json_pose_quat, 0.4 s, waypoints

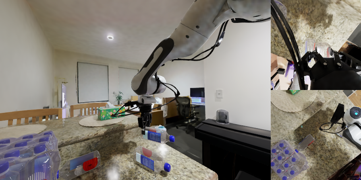R 479 -108 129, 0 3 -100, 22 -97 -3, 52. Camera 113 328 363, 72 -70 2, -70 -72 -2
{"arm": {"position": [0.479, -0.108, 0.129], "rotation": [0.013, -0.994, -0.111, -0.001], "gripper": 0.052}}

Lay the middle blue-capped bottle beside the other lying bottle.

{"arm": {"position": [0.474, -0.118, 0.069], "rotation": [0.001, -0.999, -0.044, 0.000], "gripper": 0.036}}
